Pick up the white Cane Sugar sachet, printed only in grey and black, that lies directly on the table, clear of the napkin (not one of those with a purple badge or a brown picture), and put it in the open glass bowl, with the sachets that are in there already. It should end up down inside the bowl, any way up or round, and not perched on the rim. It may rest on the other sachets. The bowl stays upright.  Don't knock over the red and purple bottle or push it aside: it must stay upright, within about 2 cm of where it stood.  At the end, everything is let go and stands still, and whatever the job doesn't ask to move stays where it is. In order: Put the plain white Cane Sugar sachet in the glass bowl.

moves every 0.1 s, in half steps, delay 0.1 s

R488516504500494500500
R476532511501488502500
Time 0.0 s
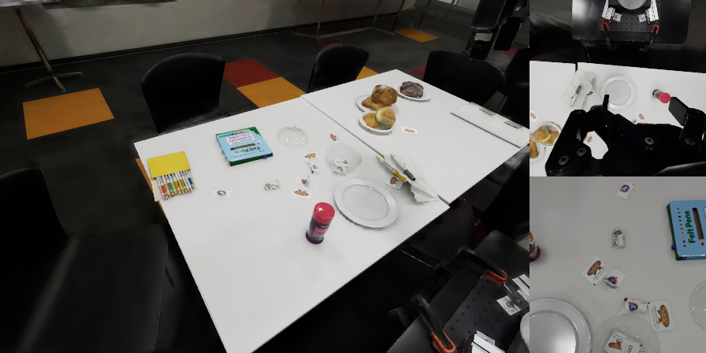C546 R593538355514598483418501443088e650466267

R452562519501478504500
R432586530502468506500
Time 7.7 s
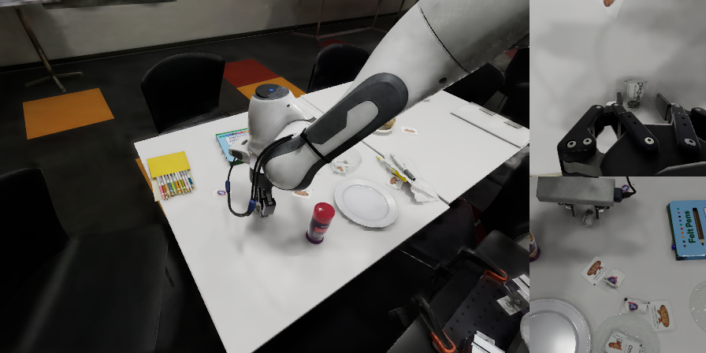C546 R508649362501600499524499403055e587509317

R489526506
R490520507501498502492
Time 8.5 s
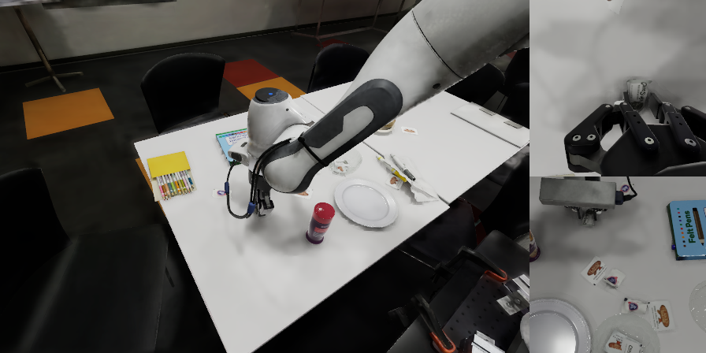C546 R507650362500600500524500403027e586511318

R497520500500498500473
R497520500500498500475
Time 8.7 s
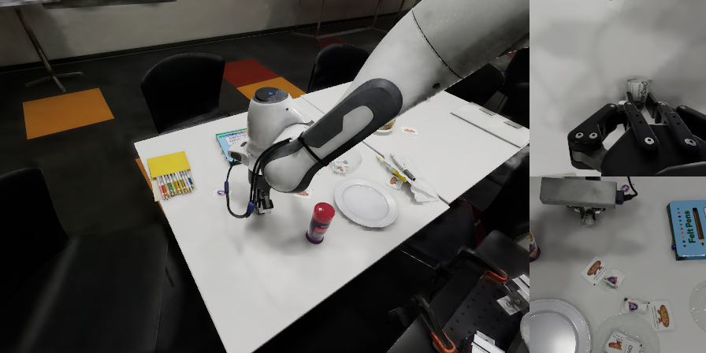C546 R507650362500600500524500403026e586511318

R497518500500498500475
R497518500500498500475
R497518500
R497518500
R497518500
R497518500
R497518500
R497518500
R497518500
R497518500
R497518500
R497518500
R497518500
R497518500
R497518500
R497518500
R497518500
R497518500
R497518500
R500504500
R500488500
R509460508
R518432514
R543406533
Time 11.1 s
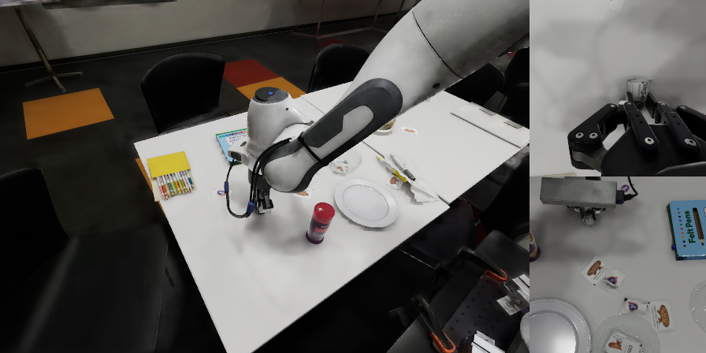C546 R507649363499600500524500403026e587510318

R571386546
R609388560
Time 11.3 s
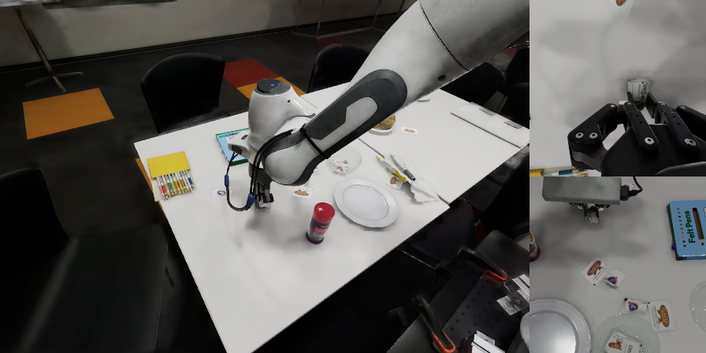C546 R508644368499600501524502403026e590507318

R634396566
R649414570
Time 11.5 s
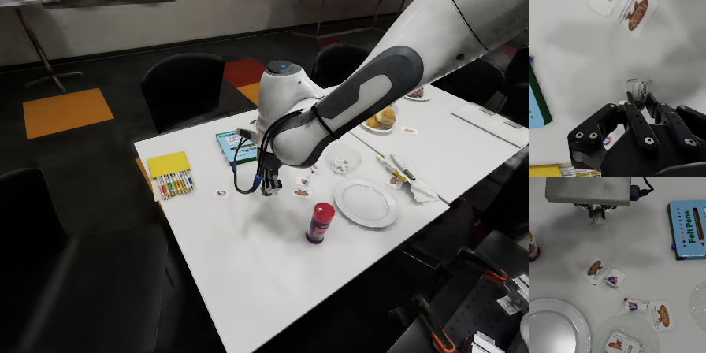C546 R516637375499600502524502403026e594502319

R654430569495498496490
R652444567495498496490
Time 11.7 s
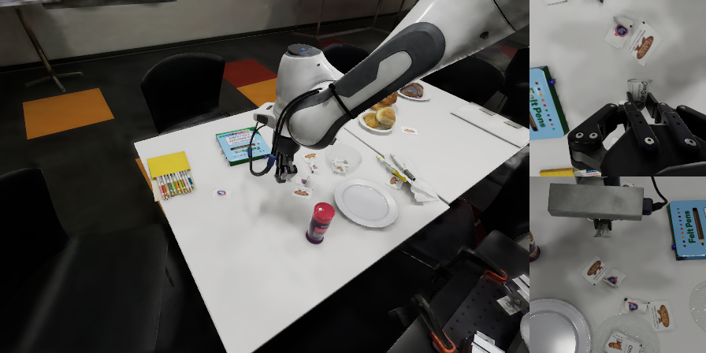C546 R526633383499600502524502403026e600498321

R648452565
R646462565
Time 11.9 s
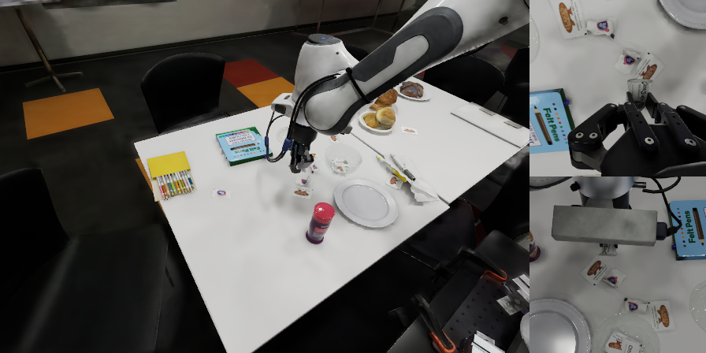C546 R537631390500600501524501403026e605495323

R645466568
R645474570
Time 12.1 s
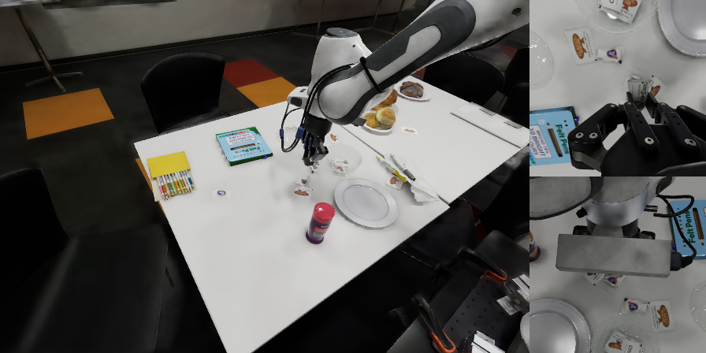C546 R547630397500600501524501403026e610494325

R644480573
R631488566
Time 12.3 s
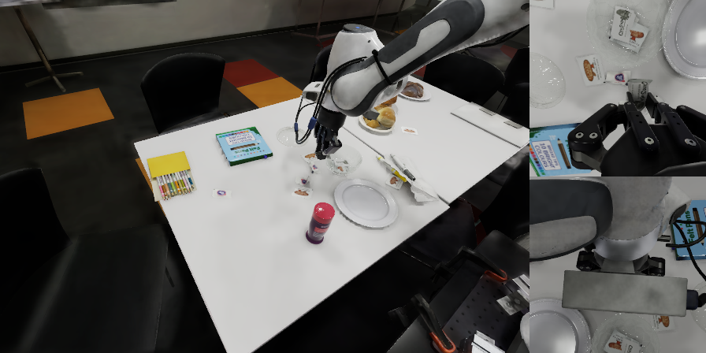C546 R558630404500600501524501403026e614494327

R619496560
R591502546
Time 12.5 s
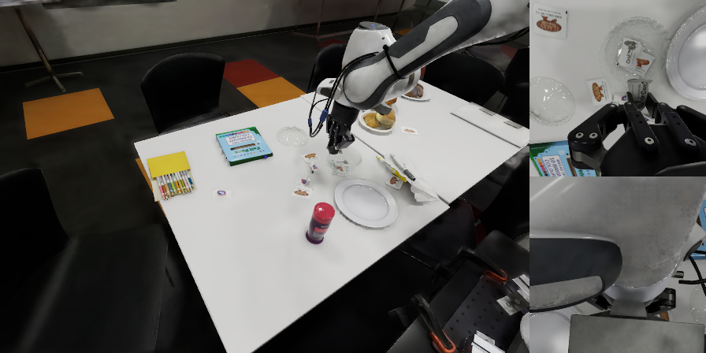C546 R568630410500600501524501403026e617494329

R570510535
R543510523
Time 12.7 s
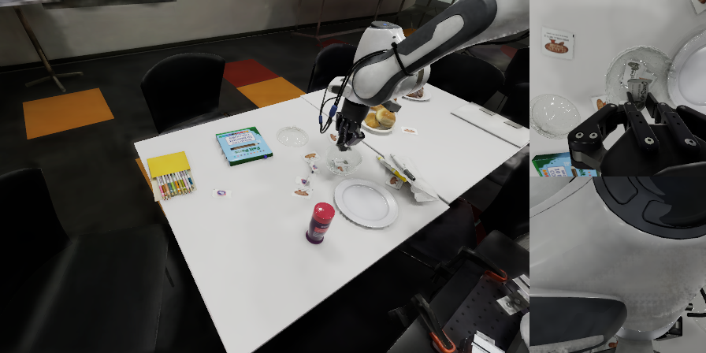C546 R575631413501600501524501403026e620494330

R525510519
R510502513
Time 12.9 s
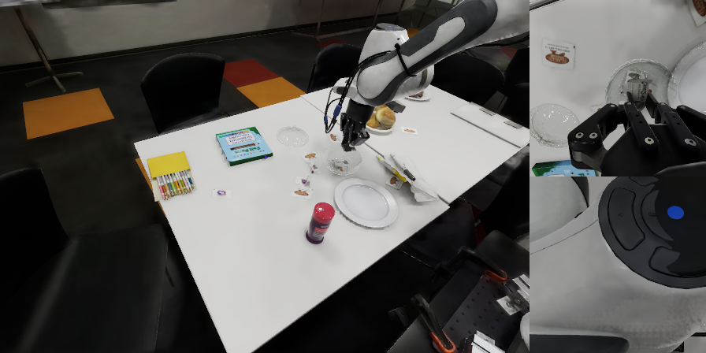C546 R578632414501600500524500403026e620495332

R502496509
R500492507
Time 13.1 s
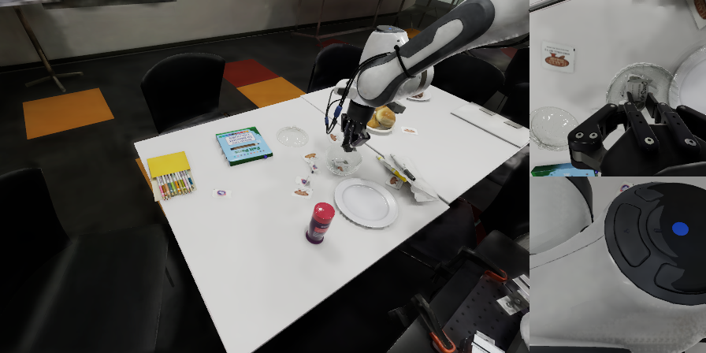C546 R578633415501600500525500403026e621496332

R501490504
R501490504
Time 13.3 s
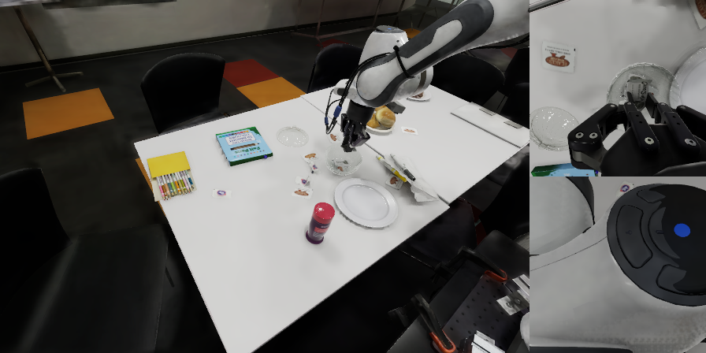C546 R578633415501600500525500403026e620496332

R502492503
R503494500
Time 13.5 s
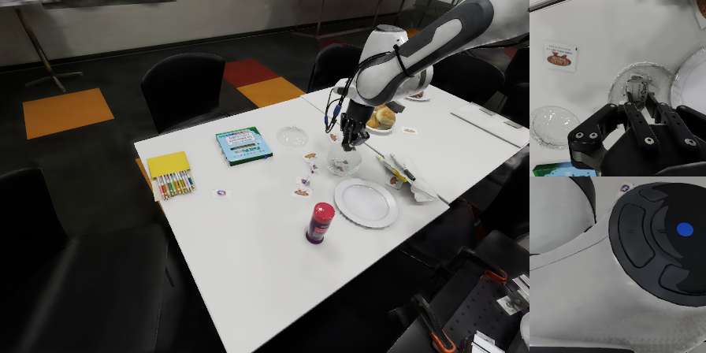C546 R577632416500600500525500403026e621496332

R504496499
R503496498
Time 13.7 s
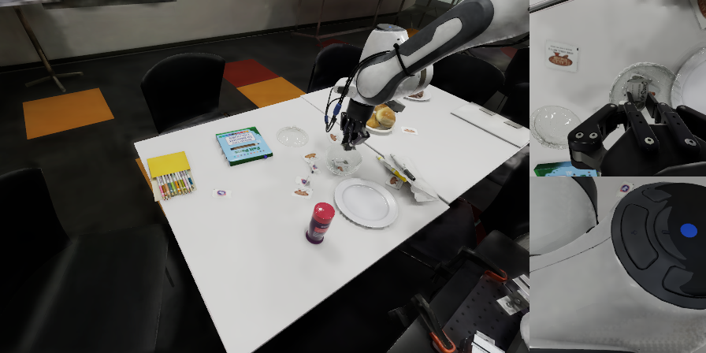C546 R578632416500600500525500403026e621496332

R502498496
R500498497
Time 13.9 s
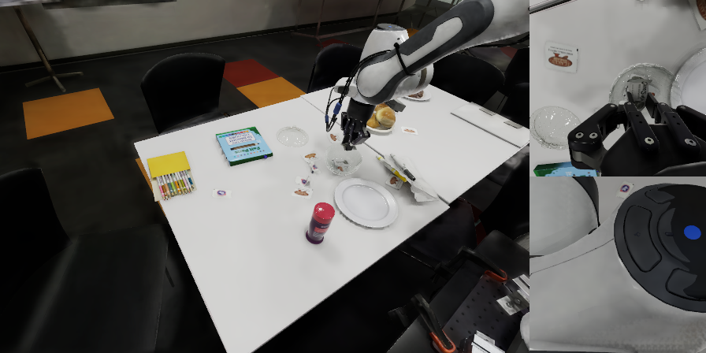C546 R578632416500600500525500403026e621496332

hold
hold
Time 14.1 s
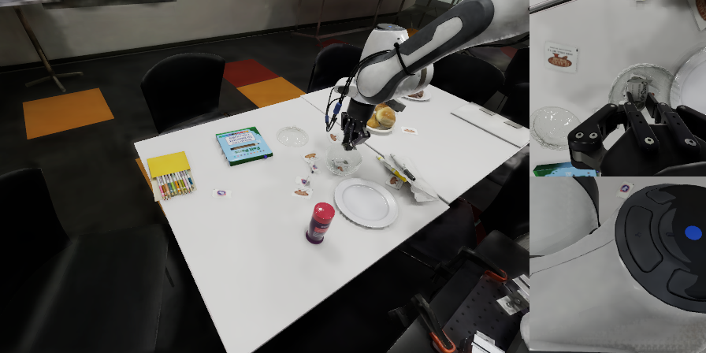C546 R578632416500600500525500403026e621496332

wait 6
R497498490
R493498480
R492510476
R494524472
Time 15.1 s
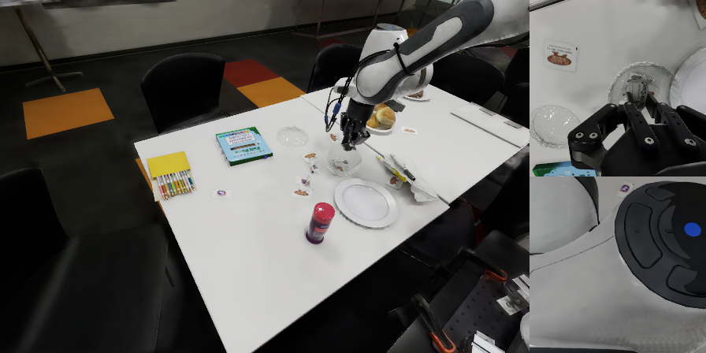C546 R577632415500600499525499403026e621496332

R498542474
R498556481
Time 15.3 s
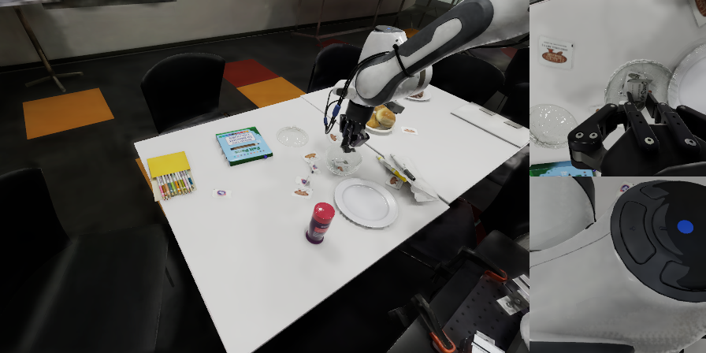C546 R577634412501600498526498403026e620496332

R495562491
R494564499506504501490
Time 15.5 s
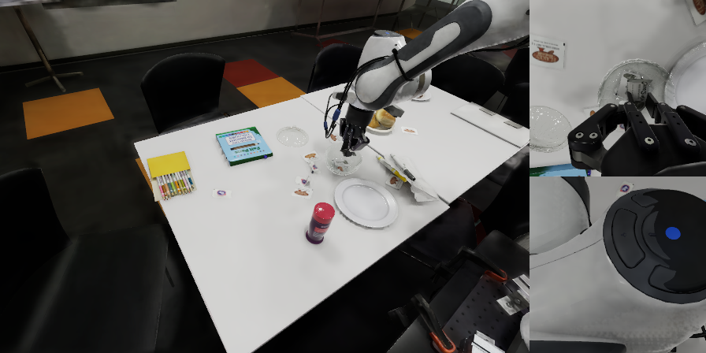C546 R577637411501600497526497404026e620497333

R494554505507504502490
R495542509508504501490
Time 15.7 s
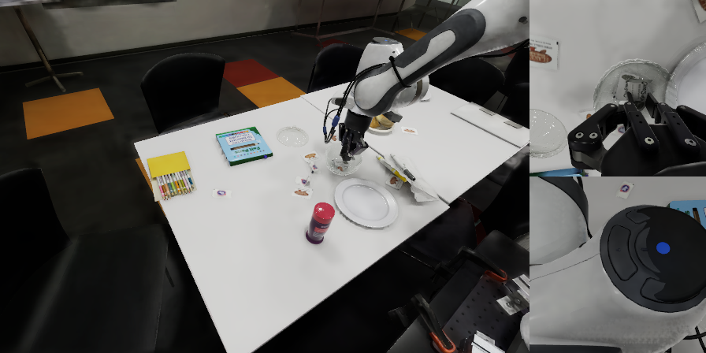C546 R577640410501600497526497404026e620499334

R496530511508504501519
R496520511507504500520
